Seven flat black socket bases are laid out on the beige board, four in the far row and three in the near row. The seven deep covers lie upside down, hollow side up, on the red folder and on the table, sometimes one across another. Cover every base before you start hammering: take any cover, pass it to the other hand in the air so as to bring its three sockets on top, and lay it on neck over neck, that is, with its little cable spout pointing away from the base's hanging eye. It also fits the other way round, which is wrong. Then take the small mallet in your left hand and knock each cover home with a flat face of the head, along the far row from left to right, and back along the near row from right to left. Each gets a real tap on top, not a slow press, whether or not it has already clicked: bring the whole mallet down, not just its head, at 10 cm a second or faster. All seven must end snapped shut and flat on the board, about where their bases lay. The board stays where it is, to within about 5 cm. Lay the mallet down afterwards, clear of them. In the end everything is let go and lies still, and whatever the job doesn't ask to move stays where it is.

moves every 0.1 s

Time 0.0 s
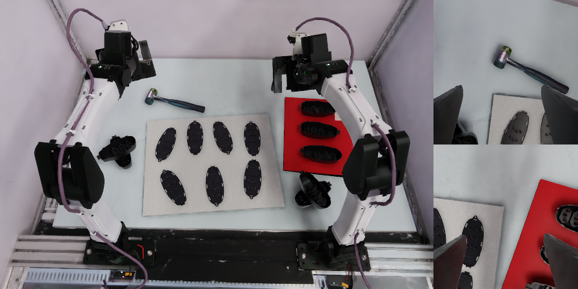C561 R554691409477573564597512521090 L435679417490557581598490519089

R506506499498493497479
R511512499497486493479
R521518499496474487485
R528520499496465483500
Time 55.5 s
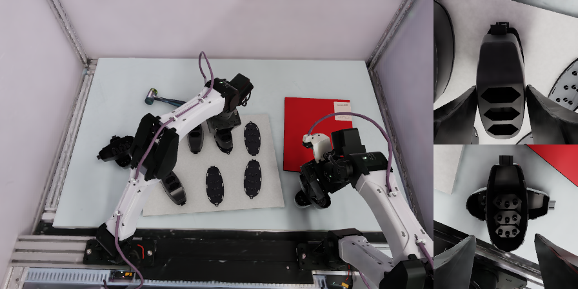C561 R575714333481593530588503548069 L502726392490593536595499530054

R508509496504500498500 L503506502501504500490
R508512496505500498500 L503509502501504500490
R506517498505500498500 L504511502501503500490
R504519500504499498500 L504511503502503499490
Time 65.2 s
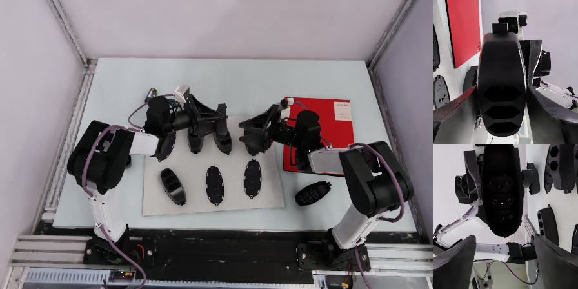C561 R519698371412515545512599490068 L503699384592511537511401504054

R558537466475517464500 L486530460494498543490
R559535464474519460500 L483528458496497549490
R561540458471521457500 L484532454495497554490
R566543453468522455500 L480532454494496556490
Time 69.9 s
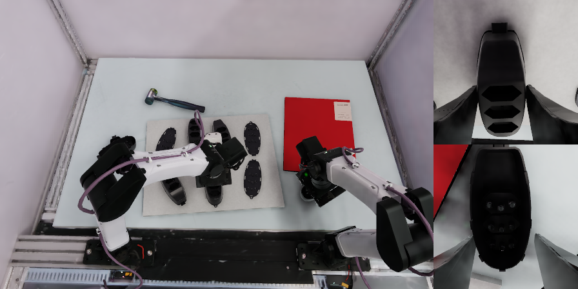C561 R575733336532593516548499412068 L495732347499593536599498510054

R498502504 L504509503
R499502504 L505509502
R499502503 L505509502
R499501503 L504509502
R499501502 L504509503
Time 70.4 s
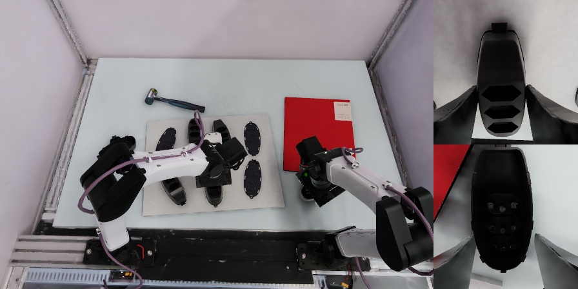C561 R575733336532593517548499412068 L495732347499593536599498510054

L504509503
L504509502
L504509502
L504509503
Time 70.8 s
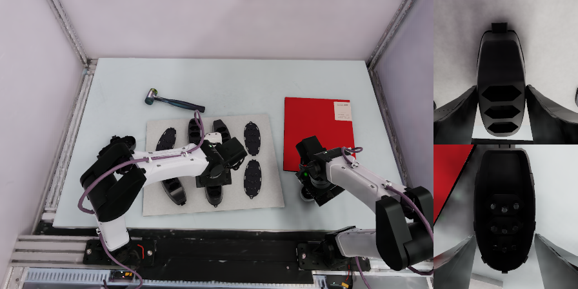C561 R574733337532593517549499413068 L495732347499593536599498510054

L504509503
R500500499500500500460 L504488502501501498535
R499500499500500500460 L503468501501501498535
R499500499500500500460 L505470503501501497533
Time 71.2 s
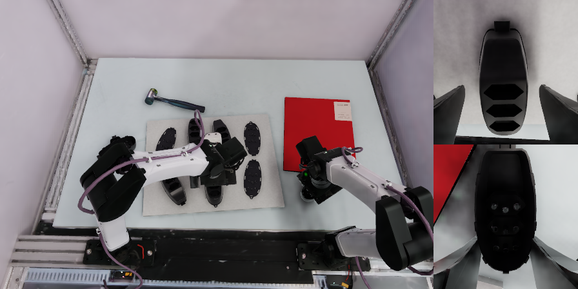C561 R575733337532593517549499413054 L495731346497594535599499510086

R499500499500500500460 L508472506502500495500
R500486498500500501460 L506472504502500495500
R500471496499500501460 L501469500501501497500
R496454496499498503490 L505455503501501493500
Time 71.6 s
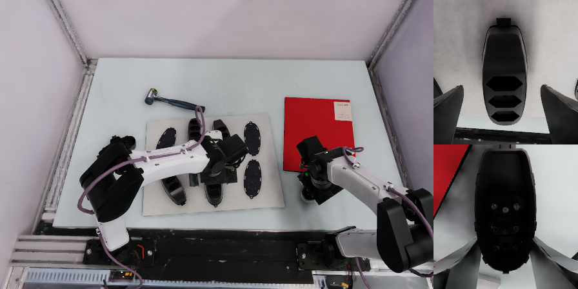C561 R574731336531594516549499413054 L495727346496594534599501510088

R492440498500497506490 L509443508501502489500
R482442507504493512490 L517446515503503478500
R475450511507490516490 L522456521504505470500
R463465520513484524490 L522462527505507461500
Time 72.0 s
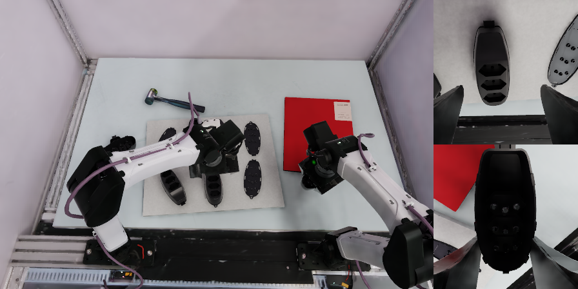C561 R569716339519595524553510416054 L498717350510593535598485510088

R452474529518480530490 L527463532506509454500
R443472536524477536490 L529457537507510447500
R437467542528474540490 L532448542510511441500
R434466543529473542490 L531447545510511438500
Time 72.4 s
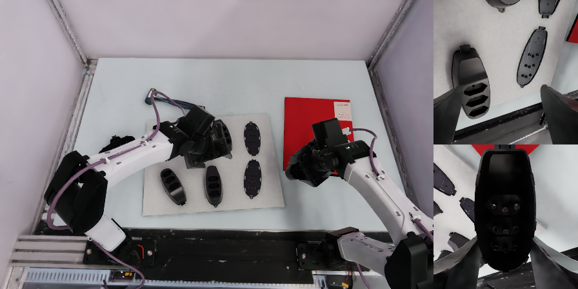C561 R557711347485590540559541430054 L499714360545582535584448512088

R433464546530473543490 L530447545510510437500
R433457545532473545490 L527441543513511437500
R434450544534474546490 L524436541514511437500
R433443539536472546490 L519439535515511442500
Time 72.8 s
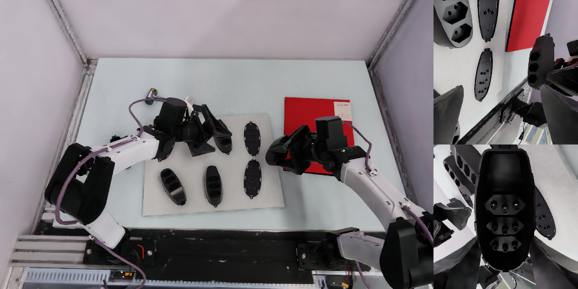C561 R541707357446567550548574453054 L504708373579549538548413512088

R432436534538471547490 L513439531515510446500
R437438529537472544490 L510440527516510453500
R443439525535473543490 L506442525517509459500
R449442522533476538490 L502458515514507470500
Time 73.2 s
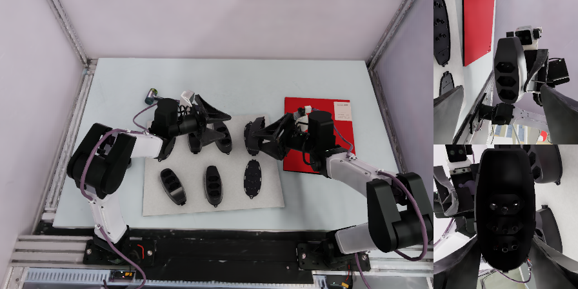C561 R527701368419533549525594478054 L508704383591516538513401511088

R455445522531478535490 L499470506511506480500
R465455516525482527490 L499468500512505487500
R473460511521486521490 L498470498512504491500
R484461505518491514490 L497474499511504494500
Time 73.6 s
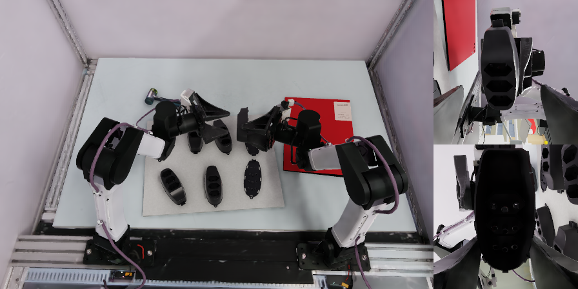C561 R518700374410511542507599489054 L509701385593505538502400508088

R491466500515494509490 L497479499509504495500
R494472498512495506490 L497481499509504496500
R495477499509496505490 L497482499509503496500
R496479499508496504490 L498484500508502497500
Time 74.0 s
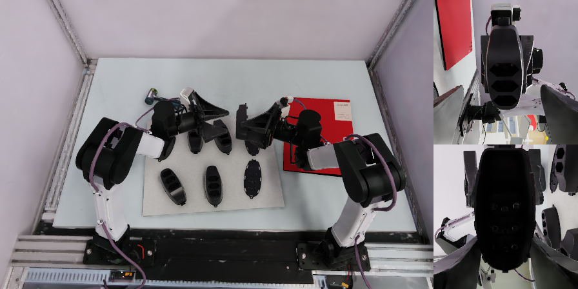C561 R518698374409505540503600494054 L508699384593502536500400505088

R496481499508497504490 L499486500507502498500
R494482502508499503490 L500490500505501499500
R491483505507501503490 L500493501503500499500
R484487505506501503490 L500496501
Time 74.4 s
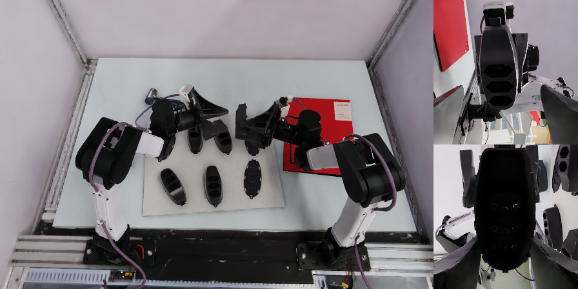C561 R517697373408504540503600495054 L508696384594499535498400501088

R477489506506501503490 L500498501
R474491506506501503490
R473491506505501502490
R478490504505500502490
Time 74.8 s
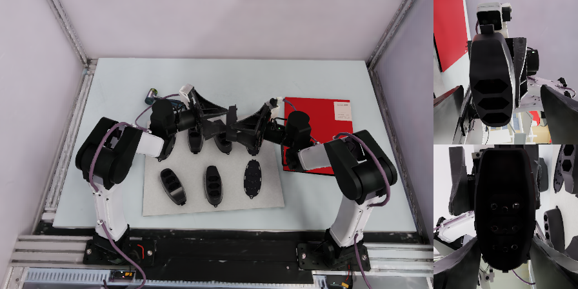C561 R509698373408504538503600496054 L508696384594498535498400501088

R482488503505499503490
R489490504505500503490
R494490505504501502490
R496488505505501502490
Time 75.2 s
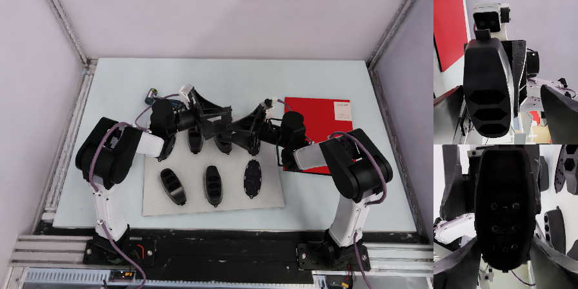C561 R507699372407504537503600495054 L508696384594498535498400501088

R497486505505501503490
R497486504505501503490
R497485504505501503490
R497487504505500503490
R498489503504500502490
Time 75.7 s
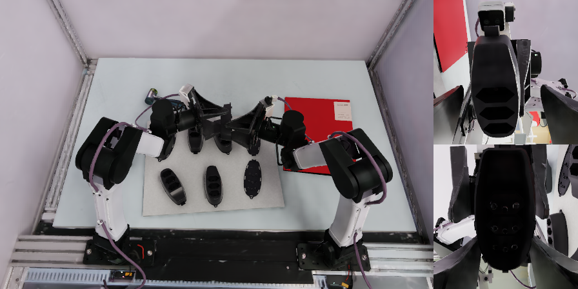C561 R506697373407502538501600499054 L508696384594498535498400501088

R499493501503500501490
R500498499
hold
hold
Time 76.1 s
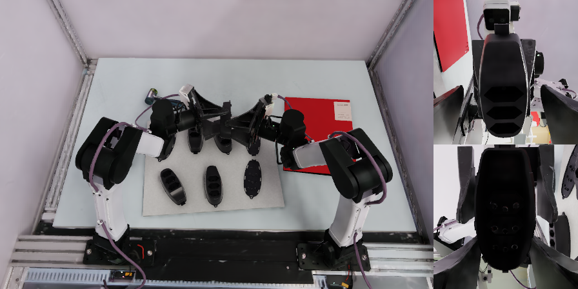C561 R506695374407500538501600500054 L508696384594499535498400501088

L500499499500501500460
L500499499500501500460
L500498499500500500460
L500500500500500500460
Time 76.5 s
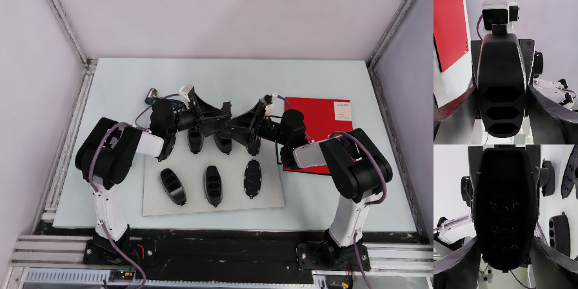C561 R506696374407501538501600500054 L508696384594499535498400501054

L500500500500500500460
L500500500500500500460
hold
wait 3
R500500499500500500535
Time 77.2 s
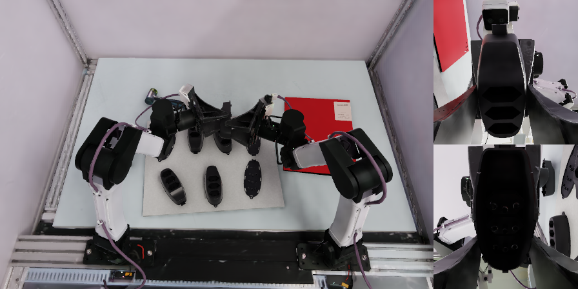C561 R506696374407501538501600500054 L508696384594499535498400501054

R500500499500500500535
R500500499500500500532
hold
R500504500
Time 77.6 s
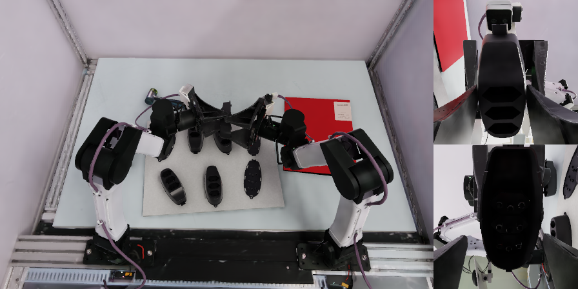C561 R506695374407500538500600501088 L508696384594499535498400502054

R500504500
R500503500
R510502497 L494500495500501501490
R520500493499499500500 L488500491
R526499494 L479512491499502508490
R528495498 L472526490497504515490
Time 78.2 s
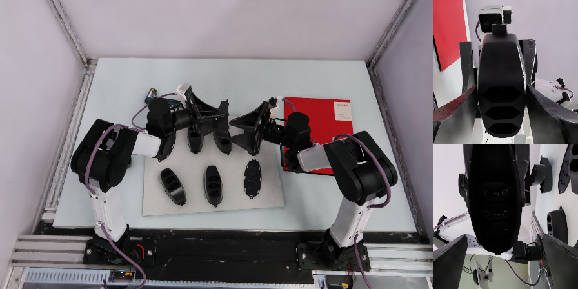C561 R510696372408502539501600499088 L505695384593500536500400500054

R522495503 L467533492498505525490
R515499504501498500500 L464535492499507532490
R508500502 L461535490500508539490
R505500501 L458534489502509543490
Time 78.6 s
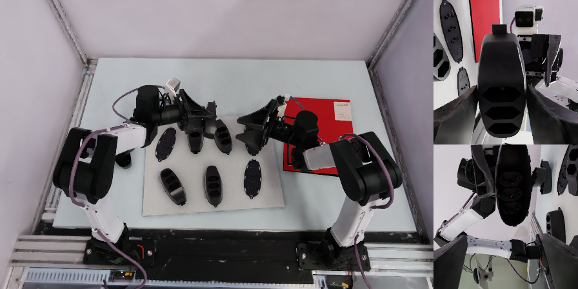C561 R515695373408501539501600500088 L494698386590524536527404496054

R503500500 L452539484501510548490
R503500501 L445547481499510554490
R503500501 L444552481498511557490
R503500502 L444553481498512559490
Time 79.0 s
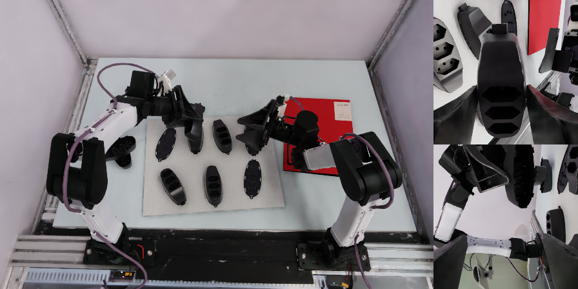C561 R515695373408501538501600500088 L481704388572559535567426487054

R502500502 L442547485498511558490
L440543489499509558490
L444539494500508554490
L448537496501507550490
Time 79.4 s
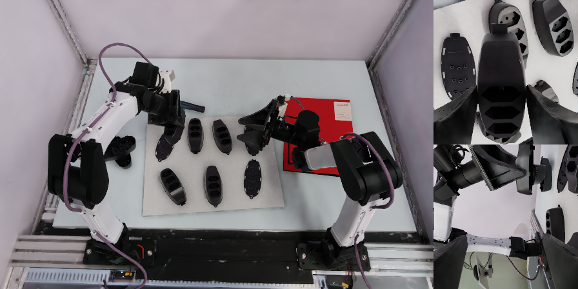C561 R516695373407500538501600500088 L465709388537585538593469479054

R500500502 L460543497500505540490
R500500502 L470548499500504531490
R500502502 L483549497498503519490
R500502502 L491551495496503511490
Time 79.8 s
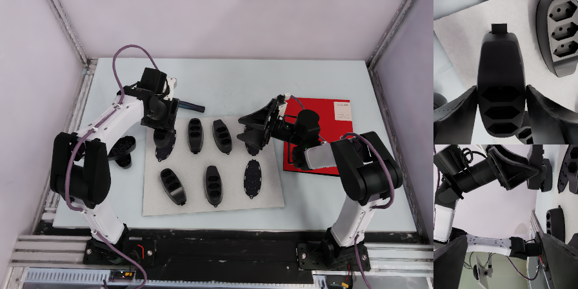C561 R516695373407500537501600501088 L456716388514590541597495476054

R500502501 L496541495495502506490
R500502501 L498530495495502503490
R500503500 L500523495495502503490
R500503500 L500522494494502502490
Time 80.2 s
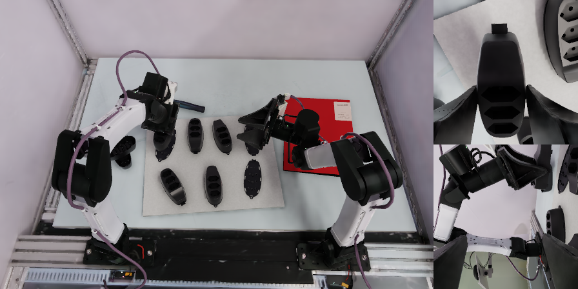C561 R515695373407500537501600501088 L456719388513590541597497476054

R500502500 L500522493494502502490
R500502500 L500522493494502502490
L500522493494502503490
L499521493494502502490
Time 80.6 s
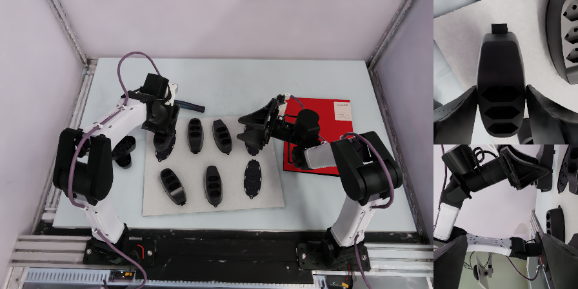C561 R515695373407500537501600500088 L456722388512591539597497476054

L500515493495501502490
L501507496
hold
L501498500
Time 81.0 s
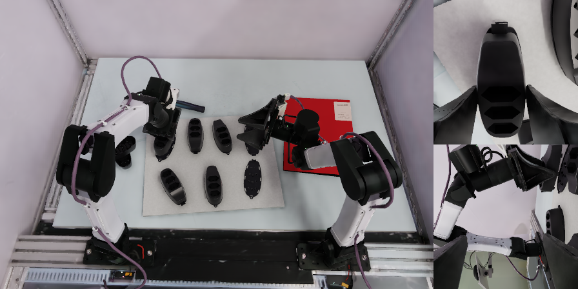C561 R515695373407501537501600500088 L456725387512593536597498475054

L501498500
L500498500
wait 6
L501500501501500499490
L501503501501501498490
L502506501
L501510501
L501513501
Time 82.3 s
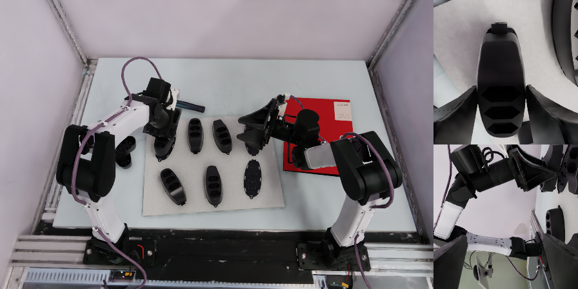C561 R515695373407501537501600500088 L456726387512592536597498475054

L501514501
L501516502
L501519503
L500521501
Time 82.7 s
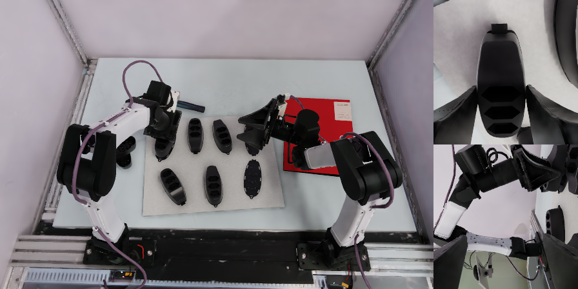C561 R515695373407501537501600500088 L456729387512592537597498475054

L499522499499500500490
L499516499
L499513499
L499512499
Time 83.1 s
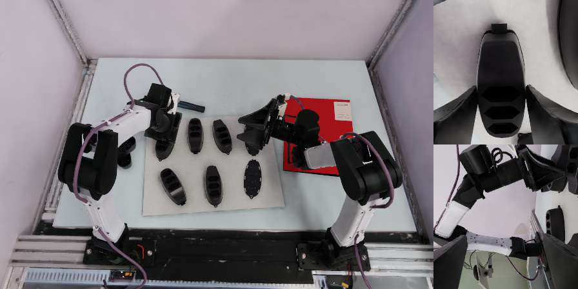C561 R515695373407501537501600500088 L456731387512592537597498475054

L499511499
L499510498
L499509498
L499509498
L499508498
L499508498
L499508498
L499508498
L499508498
L499508498
L499508498
L499508498
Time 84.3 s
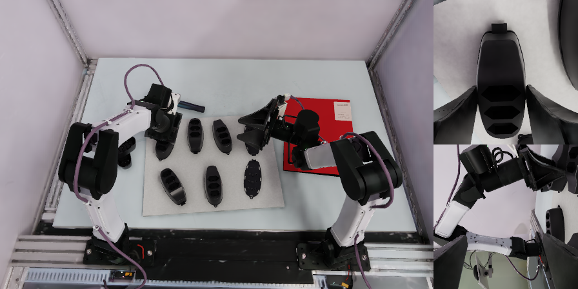C561 R516695373407501537501600500088 L456732387512592537597498475054

L499488497499500500516
L499468496499500500516
L500469499500500500515
L501470504503500499500
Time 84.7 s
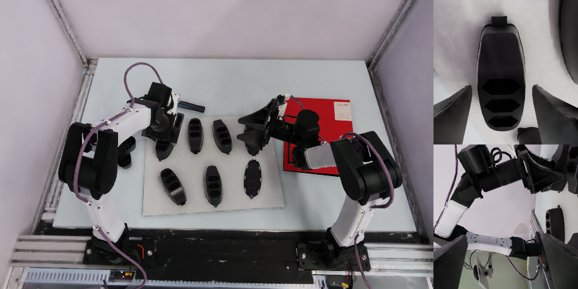C561 R516695373407501537501600500088 L456730386511593535597498475069

L500467502502501499500
L498464495500502500500
L491449492499506500500
L483437492500510499500
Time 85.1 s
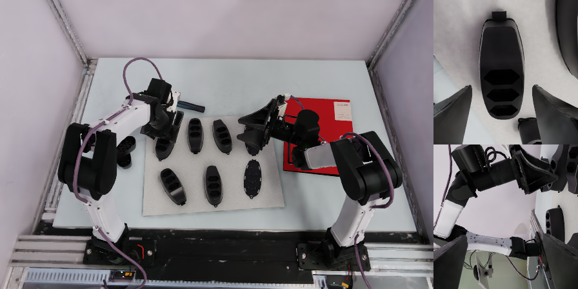C561 R516695373407501537501600500088 L455726385511594532596499472069

L471443484500522498500
L459456477501532498500
L444470468501542498500
L437479464501550497500
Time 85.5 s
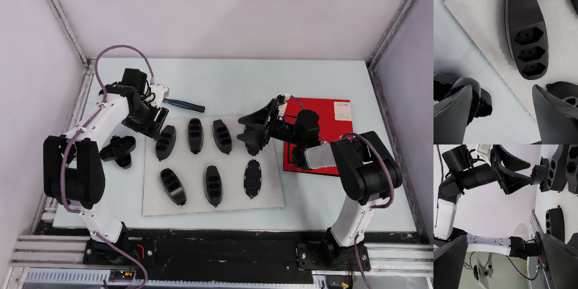C561 R516695373407501537501600500088 L441715382519594529586498449069

L435486468501549497500
L438489475502547496500
L455498477501537496500
L470505478500528495500
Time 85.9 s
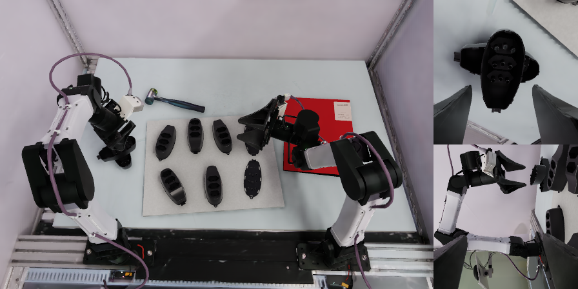C561 R516695373407501537501600500088 L420715375528594520564497423069

L488504486501517496500
L498501492501509496500
L504497494501505496500
L505495496501502496500
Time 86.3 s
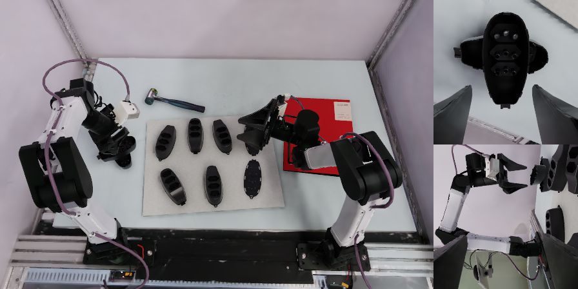C561 R516695373407501537501600500088 L417717374530594518555498417069

L505495496500501496500
L505494495500500496500
L505494495500500496500
L505494495500500496500
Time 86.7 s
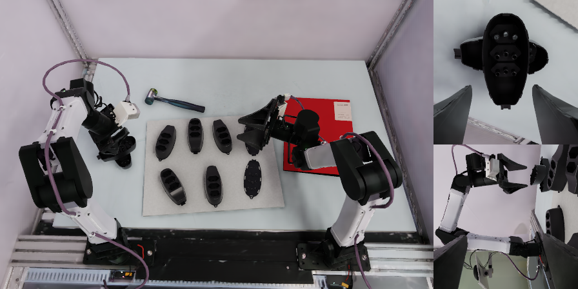C561 R516695373407501537501600500088 L418717374530594518555498416069

L504494495500500496500
L503495495500500497500
L502495496
L501495497
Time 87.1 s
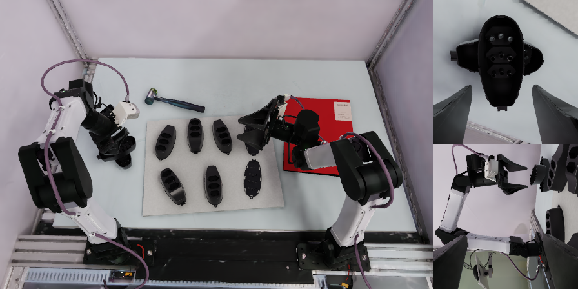C561 R516695373407501537501600500088 L418717373533593517555496416069

L501495498
L500497499
hold
hold
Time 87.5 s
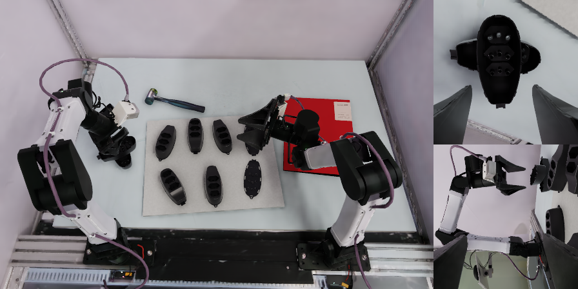C561 R516695373407501537501600500088 L419715373533593518555497416069

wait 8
L496499501502501501500
L492498501504501502500
L488502500505501502500
L486505500506501502500
L488515500504501501500
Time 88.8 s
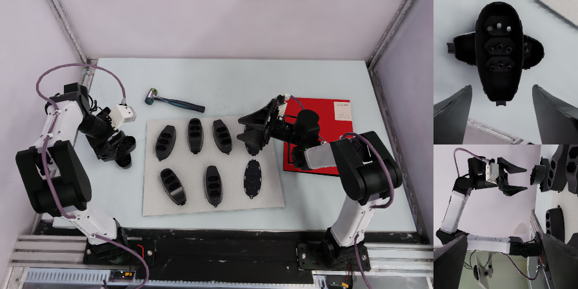C561 R516695373407501537501600500088 L416718371533593519555498416069

L491524502502501500500
L495526503
L498525505
L500521504500500500500
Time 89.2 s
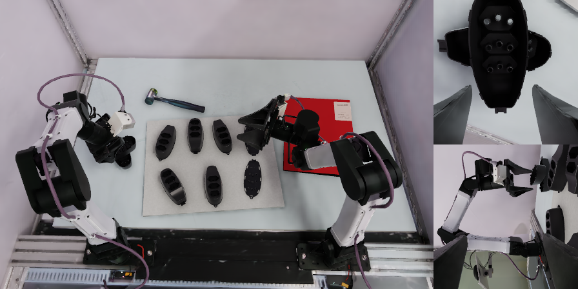C561 R516695373407501537501600500088 L414724370532593520554499416069

L501515503
L501509503
L501507503
L501505503
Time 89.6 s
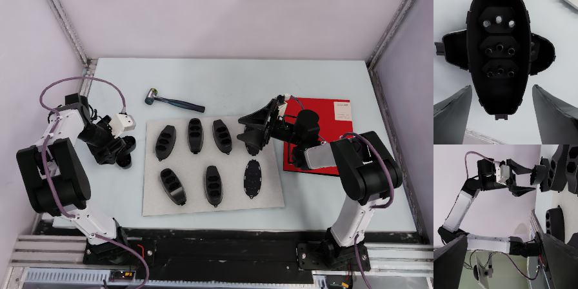C561 R516695373407501537501600500088 L414726370532593520554500416069

L501505502
L501505501
L501505501
L501505501
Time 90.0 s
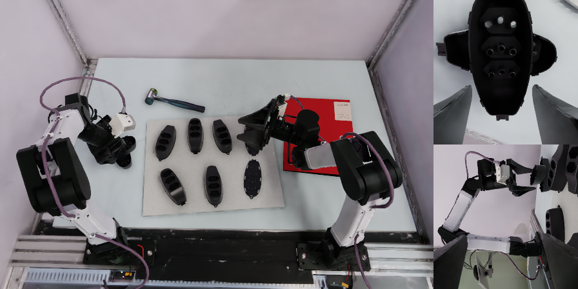C561 R516695373407501537501600500088 L414726370532593520554500416069

L501505501
L501503500
hold
hold
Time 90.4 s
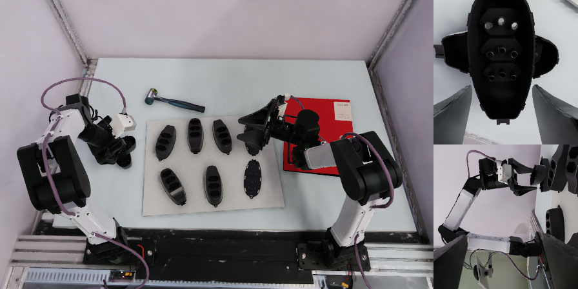C561 R516695373407501537501600500088 L414727371532593520554499416069

hold
R493504506498501500500 L501499500500500499460
R485508512496501499500 L501499500500500499460
R482507517497501499500 L501499500500500499460
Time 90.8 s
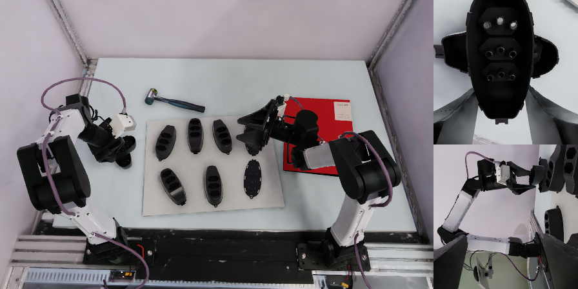C561 R514697374407502538501600498088 L414727371532593520554499416051

R481502520 L501499500500500499460
R484497521501501500500 L503483497499500499460
R485495521 L504466494499500499460
R487495517501501500500 L512449492497499496490
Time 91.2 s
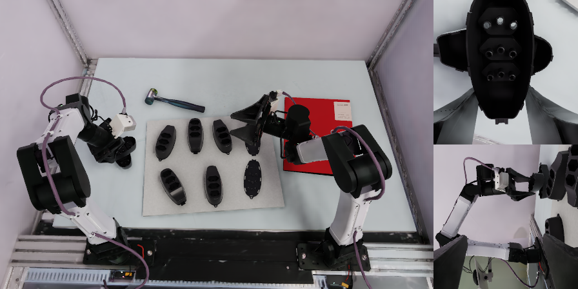C561 R510697379407501538501600499088 L414725369533593517554496416051

R490494514501501501500 L517436493496497494490
R494495509 L529440497493493487490
R496496508 L539451498488489481490
R496497507 L555465499484484472490
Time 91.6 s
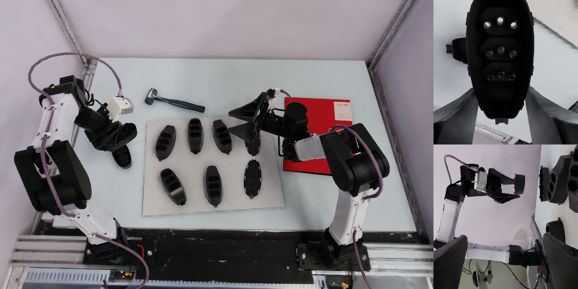C561 R509696380407501538501600500088 L420709371541590516559487420051

R496496506 L566474502481481465490
R496496506 L577482505478479460490
R496496506 L583481509478477457490
R497497505 L584471515481477455490
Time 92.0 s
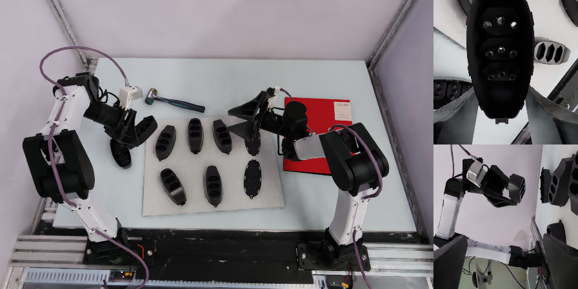C561 R508695381408500538500600501088 L441707372567574510562452438051

R498499503 L584462519484476454490
L581461519484478454490
L577461519484480455490
L568458517488483460490
